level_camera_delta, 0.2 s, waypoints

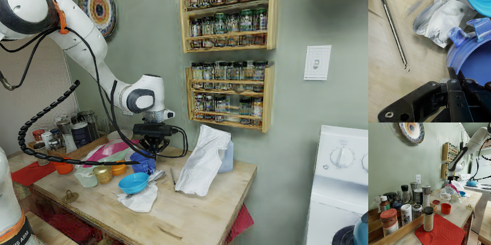R -160 458 822, -10 99 0, -99 -10 8, 3. Camera 527, -3 35 94, 100 8 0

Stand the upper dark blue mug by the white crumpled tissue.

R498500498499500500497
